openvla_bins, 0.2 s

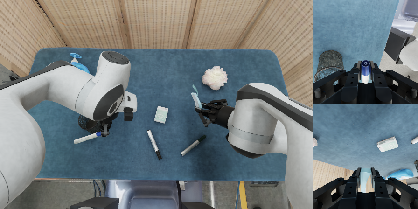R 176 13 702, -53 -24 81, -71 65 -27, 18. L -197 98 665, -29 66 69, 12 74 -66, 15. Camera 832, 1 -37 -93

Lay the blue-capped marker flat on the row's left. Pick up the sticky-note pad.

128 128 128 128 128 128 0 135 133 144 135 104 113 0
